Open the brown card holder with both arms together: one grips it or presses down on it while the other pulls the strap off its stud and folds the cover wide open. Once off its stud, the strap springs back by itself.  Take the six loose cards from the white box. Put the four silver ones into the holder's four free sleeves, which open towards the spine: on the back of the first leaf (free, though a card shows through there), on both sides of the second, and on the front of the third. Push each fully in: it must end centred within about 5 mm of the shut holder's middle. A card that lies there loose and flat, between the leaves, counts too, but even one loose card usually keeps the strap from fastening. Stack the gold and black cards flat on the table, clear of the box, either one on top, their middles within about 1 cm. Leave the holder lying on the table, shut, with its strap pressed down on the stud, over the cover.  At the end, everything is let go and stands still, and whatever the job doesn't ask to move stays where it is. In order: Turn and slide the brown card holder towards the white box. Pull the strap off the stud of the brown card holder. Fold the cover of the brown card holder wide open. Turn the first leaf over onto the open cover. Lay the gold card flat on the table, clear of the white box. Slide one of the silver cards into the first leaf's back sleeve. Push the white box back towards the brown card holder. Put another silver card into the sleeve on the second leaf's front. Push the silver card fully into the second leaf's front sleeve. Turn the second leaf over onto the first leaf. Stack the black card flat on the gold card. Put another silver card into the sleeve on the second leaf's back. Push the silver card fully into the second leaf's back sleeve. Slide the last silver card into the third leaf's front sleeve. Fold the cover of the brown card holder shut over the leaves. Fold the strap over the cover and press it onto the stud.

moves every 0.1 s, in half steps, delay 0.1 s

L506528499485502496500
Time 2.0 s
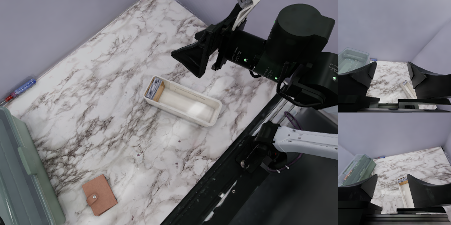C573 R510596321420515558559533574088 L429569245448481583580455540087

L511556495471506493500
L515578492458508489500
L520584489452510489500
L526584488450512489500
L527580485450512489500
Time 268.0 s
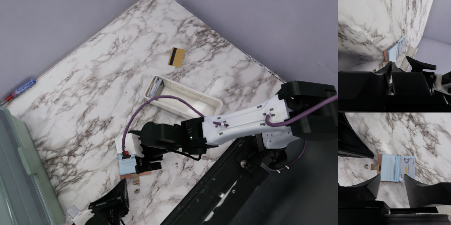C573 R473675268423561482476500597070 L463678249478559578486419557000

R501504504
R500504502
R501504504
R500504502
R500504502
R500504502
R508518492501504498500
R512528483501508498500
R517536477501510498500
R515532476500510500500
R504520483499512504500
R498508490498512507500
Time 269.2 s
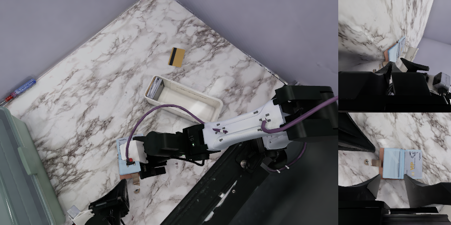C573 R477681264426565484479499598070 L463679248478559578486419557000

R492504494498510507500
R491508496498508507500
R491510496498506507500
R493512496499504506500
R495510495499502504500
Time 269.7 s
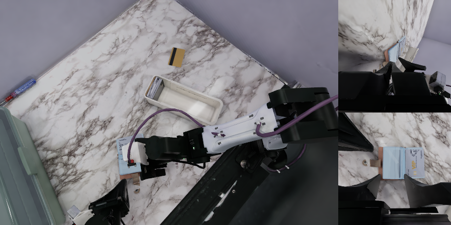C573 R477684264425565487482499598070 L463679248478559578486419558000

R492502494498502507500
R493496496498502507500
R495494495498502507500
R495494495
R495494495
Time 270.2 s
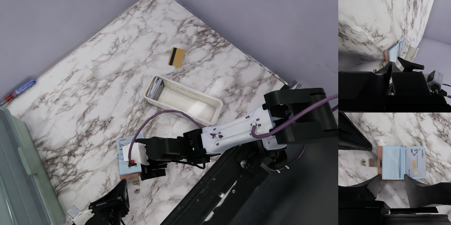C573 R477685264424564487482499598070 L463679248478559578486419558000

R495494495
R495496495
R497496497
hold
hold
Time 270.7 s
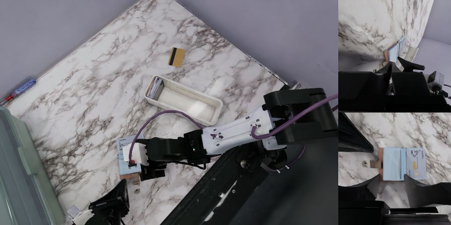C573 R476684264423562487483499598070 L463679248478559578486419558000

hold
hold
R500502500500500498495
R500500500500500498495
R500500500500500498495
R500500500500500500494
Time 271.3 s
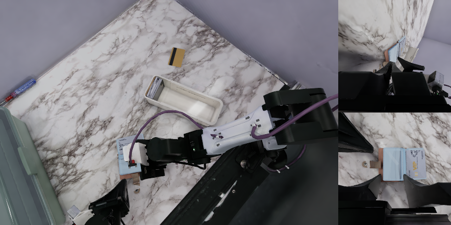C573 R476684264423562487483499599065 L463679248478559578486419558000

R500500500502500500495
R500500500502500500494
R500500500502500500494
R500500500500500500495
R500500500500500498494
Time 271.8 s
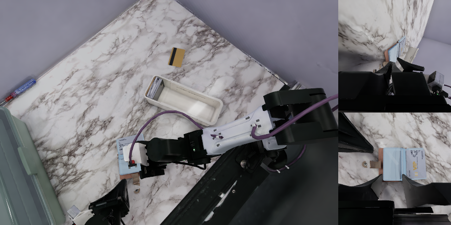C573 R476684263423562487483499599056 L463679248478559578486419558000

R500500500500500498494
R500500500500500498495
R500500502500500500495
R500500500500500500507
hold
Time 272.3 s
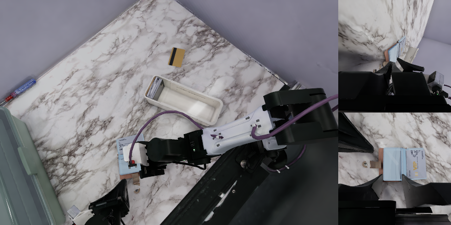C573 R476684263423562487483499599055 L463679248478559578486419558000

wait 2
R500498502491500498500 L500500500500500500507
R500496502485500496500 L500500500
R500494502476500494500
R500492500469498493500
R500492500468498493500
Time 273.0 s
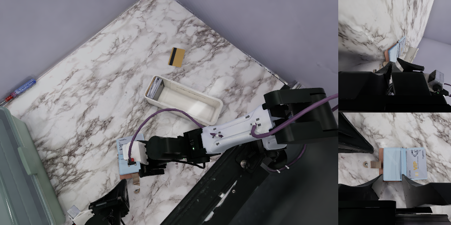C573 R476684263424563485483504599055 L463679248478559578486419558000

R500490500466498494500
R500490500466498494500
R500490500466498494500
R500490498466498494500 L501504504
R498490499466498494500 L502508510500504500500
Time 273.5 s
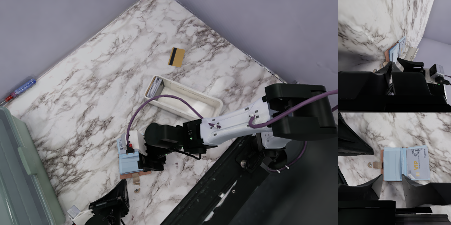C573 R476683264426561473485524596055 L463679248478559577486420558000

R498490499466498494500 L501510514500506502500
R498490499466498494500 L500506518502508501500
R500490498466498496500 L500496525507510502500
R500490498466496496500 L499490529509510502500
R500490498464496496500 L496486534509508504500
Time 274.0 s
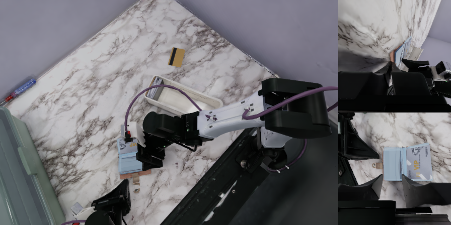C573 R476682265428559464486539591055 L464684249481563575487422562000

R498490499464496496500 L495482538511508503500
R497490497472496496500 L494480545511506503500
R499492496481496498500 L492480545511504503500
R499494494488496501500 L490480544509502504500
R499494494492496502500 L492478537509502504500
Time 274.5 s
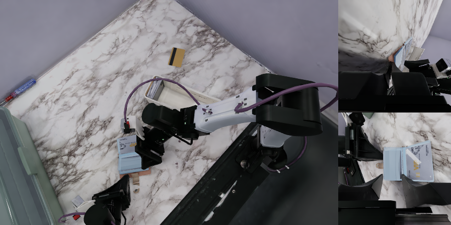C573 R476682266429555456488552585055 L464686253484563576488422562000

R499494494492496502500 L494478534509502504500
R501494494494496501500 L493480532509502504500
R499494496494496501500 L492480535509502504500
R499494496 L492482535507502504500
R500496498 L493482532507502502500
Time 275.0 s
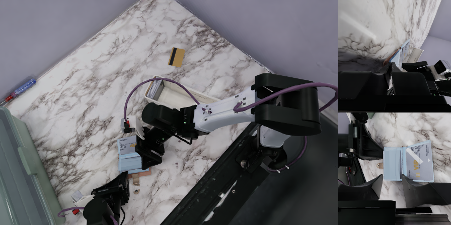C573 R476682265430554454488554583055 L463686256483562577489422561000

R498496499 L494482528507502502500
R498496500 L495482522507500502500
R496496501 L496484515507500502500
R497496503 L497482515507500502500
R497496503 L497482515507502502500
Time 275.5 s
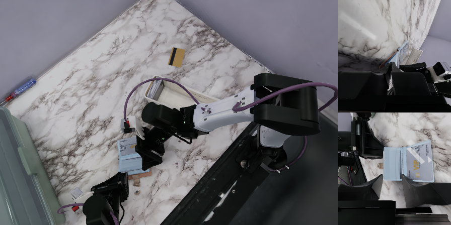C573 R476681265430554453487556582055 L462686258483562577489421561000

R497496503 L497484515507502502500
R497496503 L497484515507502502500
R496496501 L497484513507500502500
R496498501 L497484513507500502500
R498498500 L498486511
L498488509
L499490506
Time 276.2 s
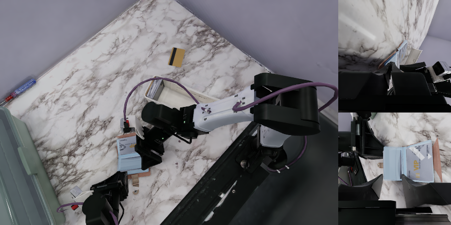C573 R476681265430553453487555582055 L462685259483561578490421560000

L499492504
L501494504
L500496502
L500496502
hold
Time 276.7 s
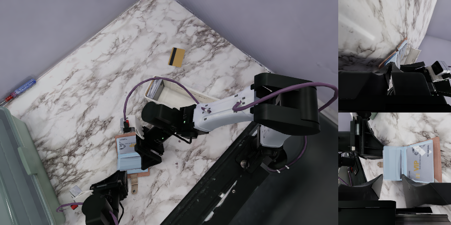C573 R476681265429553453487555582055 L462684260483560578490420559000

hold
hold
R500502502500500500515 L502498501500500500490
R500502502500500500515
R502502500500500500513
R502502500 L499512488495500497500
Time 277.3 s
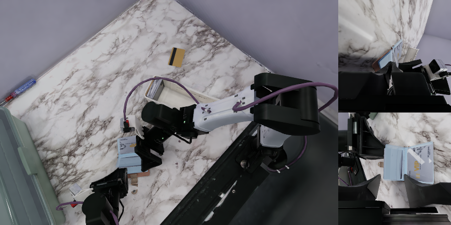C573 R476681265429553453487555582069 L462682262483557581491418556000

L500518484493498496500
L500518484493498496500
L501518485491498498500
R512494505 L501518485491500498500
R522488513 L501516485493500498500
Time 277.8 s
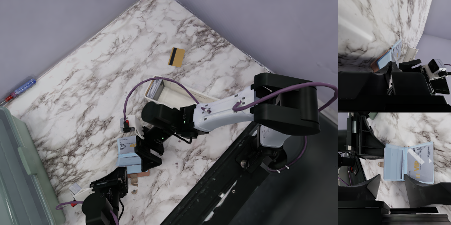C573 R476681265429553453487555582070 L462682262483557580491418556000

R536476522 L501502494
R553468530 L498490500
R553462522 L497476511496500499500
R549464509 L494464524
R545470497499494494500 L490458544492500500500
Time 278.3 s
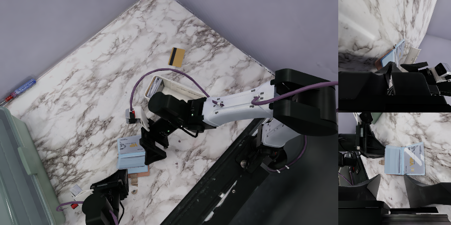C573 R479674271427551456488554583070 L463682260484561578490420560000

R544474494498494492500 L488458552487500497500
R536486495498494492500 L489470556481500496500
R528494495499496494500 L490488552474500496500
R519504495499496494500 L492514545468500493500
R516506496497496497500 L495534538463500492500
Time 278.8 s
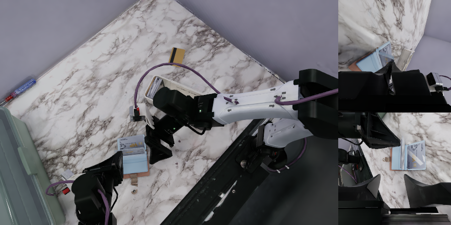C573 R483670270428552455487554583070 L460673271484564576490423563000

R514502497 L499536523470500495500
R514502497 L500534518474500496500
R512502497 L500532516479498497500
R512502497 L497528523481498498500
R507502496 L497520523485498499500
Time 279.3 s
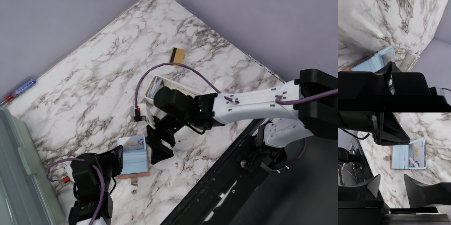C573 R484670270429553454487555583070 L459677276488575565487434574000

R504502499 L496518519488498501500
L496518517488498501500
L494522518490498502500
L495524520490498502500
L496520517492498502500
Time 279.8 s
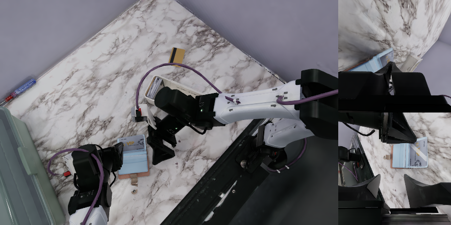C573 R485670270429553453486555582070 L459680278489578561486438577000

L497514515494498501500
L497506513
L497504511
L497504511
L497504513
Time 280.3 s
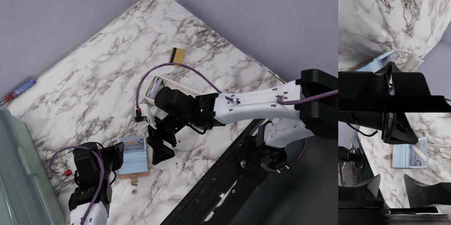C573 R485670270429553453486555582070 L459681279489580559486440579000

L497504511
L499506504
L500504500
hold
hold
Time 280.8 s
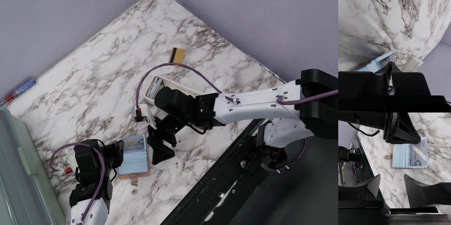C573 R485670270429553453486555582070 L458682280488580559486440579000

hold
hold
R501490531495524487460 L502462481500502502500
R504480561488548474460 L503426462
R505468587481572463460 L497394445496524515500
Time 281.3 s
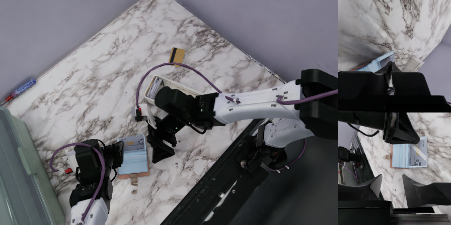C573 R486670271429554455490556582046 L459682279488581557485442580000

R502454602478584460468 L488368441494546528500
R496448604478588458473 L480376443489568540500
R501454605475590455487 L477402438482580544500
R506468603474592451500 L483430428474586545500
R514480601471594449500 L489440422472592546500
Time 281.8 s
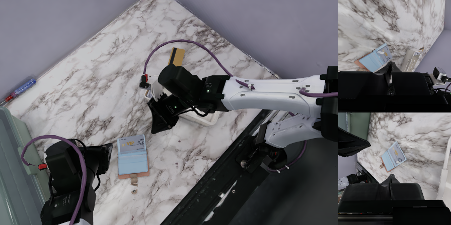C573 R486663290427566481538562569000 L454660273487580558516444581000

R516496601471594449500 L490436424474594545500
R518512601471596447500 L488430427476594545500
R521528602470596445500 L487430429476594545500
R523534602470596445500 L487436429474594545500
R523534603473596447500 L485442430472594546500
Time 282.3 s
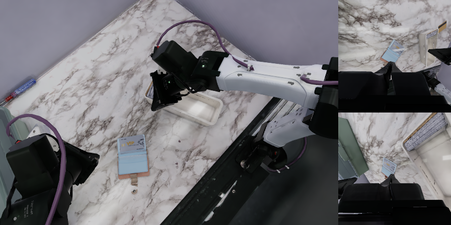C573 R488661308443582504579554528000 L450645264490584553567466566000

R525534603475596448500 L483450430470592544500
R526534601475596448500 L479452431470592544500
R530534598475596446500 L475450432470590544500
R529536567482572459500 L482468445477568532500
R529540536491548469500 L490490457482544519500
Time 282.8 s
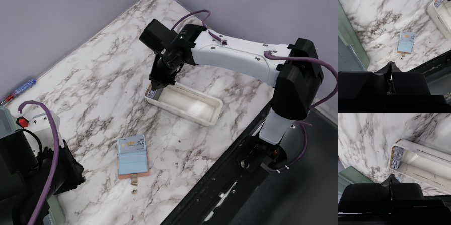C573 R488666327470595513591532475000 L446631256492587548597495525000

R532534507495526479500 L494508468485524508500
R523526501498516484500 L497510478490512502500
R520524499499510486500 L497508486494508501500
R518524500501508485500 L496506491
R518524500501508485500 L496506493
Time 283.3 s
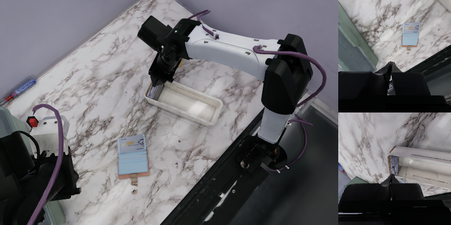C573 R490668330477596513589526462000 L445631252493590543599503512000

R518522500501508485500 L499504494
R518522500501506485500 L501504496
R518522498499506486500 L503504497
R516520498499506488500 L503504497
R514516499500504490500 L503504497
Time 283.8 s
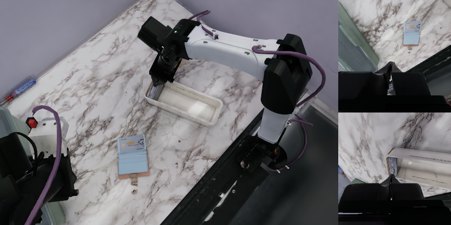C573 R491669330480597514589524461000 L444631252492590543599503511000

R508508498 L502502500
hold
hold
hold
R496498499
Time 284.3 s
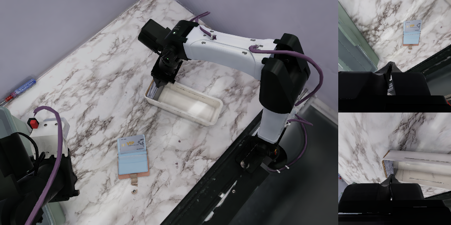C573 R493671330484598514589520459000 L445631251493590542599503511000

R496498499
R496498499
R496498499
R496498499
R496498499
R496498499
R496498499
R496498499
R498496500
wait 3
R496504501
R496510501
R497516503
R497518503
R498524500
R501528498
R503526497
R503520497
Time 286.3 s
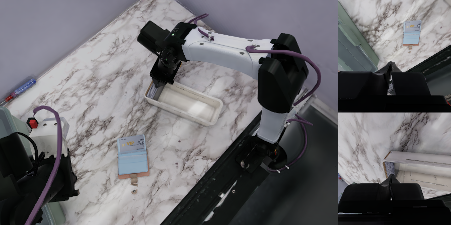C573 R492673331484598514589521459000 L445631251493590543599503511000

R502514500
R502510500
R501510498
R503510497
R501508498
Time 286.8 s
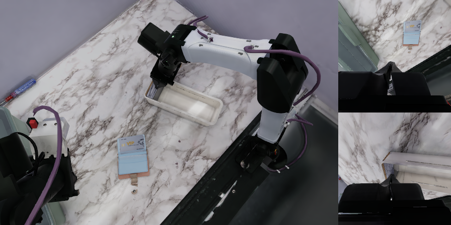C573 R492674331484598514589521459000 L445631251493590543599503511000

R502504500
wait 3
R502504500
R504510499
R504512499
R502506500
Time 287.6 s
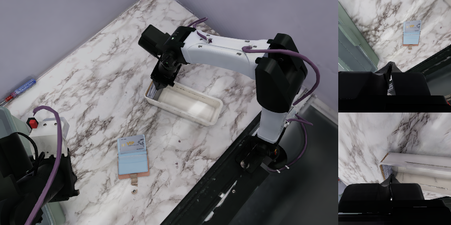C573 R493676330484598514589520459000 L445631251493590543599503511000

R502504500
R502504500
R502504500
R502504500
R502504501
R502504500
R502504500
R508504498
R513504495
R521506493
R526506490
R534506486
